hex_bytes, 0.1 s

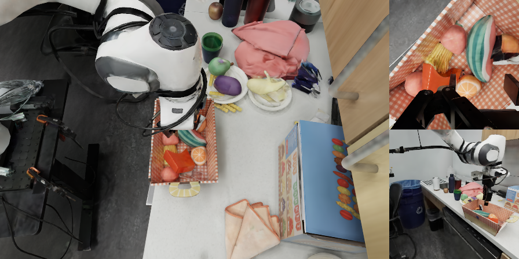R -14 608 325, 4 100 8, 73 -8 68, 64. Camera 749, 2 89 46, 100 -2 0

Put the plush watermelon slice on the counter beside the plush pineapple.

81781D8078008007DE474
